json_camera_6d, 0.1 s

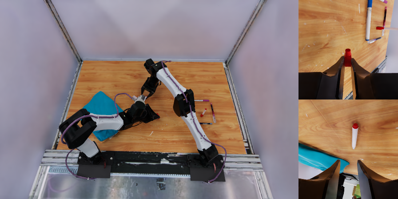R -29 -25 1068, -33 53 78, 86 51 2, 30. L 45 101 982, 67 -16 73, 63 -39 -67, 11. Camera 970, -1 -51 -86
{"right": {"position": [-0.029, -0.025, 1.068], "rotation": [0.389, -0.674, 0.628, 0.859, 0.512, 0.017], "gripper": 0.030}, "left": {"position": [0.045, 0.101, 0.982], "rotation": [-0.390, -0.908, 0.156, 0.634, -0.387, -0.670], "gripper": 0.011}}

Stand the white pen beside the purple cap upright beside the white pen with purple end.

{"right": {"position": [-0.028, -0.025, 1.071], "rotation": [0.399, -0.673, 0.623, 0.855, 0.518, 0.012], "gripper": 0.031}, "left": {"position": [0.048, 0.095, 0.977], "rotation": [-0.398, -0.904, 0.154, 0.617, -0.388, -0.685], "gripper": 0.000}}
